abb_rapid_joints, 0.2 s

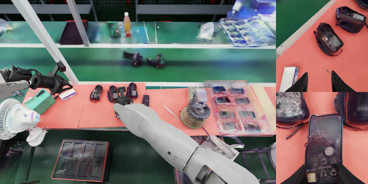R joints -32 -39 64 91 -89 -37 -46, 579 -115 46, 43 10 -90, 20 -98 -1, 40. L joints 64 54 -91 -97 72 34 0, 624 163 187, 42 -42 -81, -70 -71 0, 31. Camera 229 -206 766, 53 2 -85, 3 -100 0
T_ROB_R: MoveAbsJ [-32.0,-38.9,63.8,91.3,-88.9,-37.2,-46.3], vmax, fine, tool0;
T_ROB_R: g_MoveTo 40.4;
T_ROB_L: MoveAbsJ [64.2,54.3,-90.6,-96.9,71.7,34.5,-0.5], vmax, fine, tool0;
T_ROB_L: g_MoveTo 31.5;

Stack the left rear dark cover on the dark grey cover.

T_ROB_R: MoveAbsJ [-32.2,-39.7,63.7,92.9,-90.0,-37.8,-47.5], vmax, fine, tool0;
T_ROB_R: g_MoveTo 26.0;
T_ROB_L: MoveAbsJ [64.4,54.1,-90.5,-96.8,72.1,35.1,-0.6], vmax, fine, tool0;
T_ROB_L: g_MoveTo 31.8;
